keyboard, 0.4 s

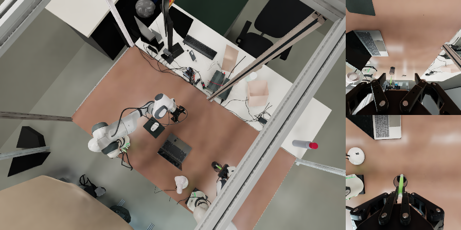R 472 1267 -411, -5 100 0, 59 3 81, 14. L 84 1173 77, 53 76 -37, 57 1 82, 86. Camera 1528, 0 100 9, 100 0 0

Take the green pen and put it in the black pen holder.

R> d5 f19 s9 x14 L> f1
